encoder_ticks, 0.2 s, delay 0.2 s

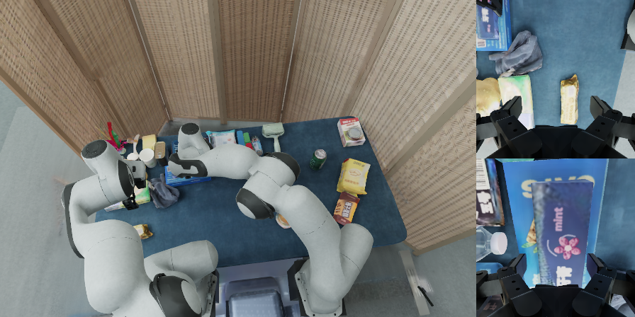R joints 49 48 -3 -86 19 141 71, 491 307 54, -3 22 -98, -99 -13 0, 74. L joints 16 -42 18 -157 13 116 59, 265 439 289, 0 0 -100, -99 -17 0, 85. Camera -147 45 1253, 50 1 -87, -3 -100 -3
2606,2595,2013,1068,2265,3651,2853,74,2232,1566,2253,258,2201,3366,2718,85

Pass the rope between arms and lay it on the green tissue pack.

2599,2503,2011,1013,2264,3615,2846,85,2232,1566,2253,258,2201,3366,2718,85
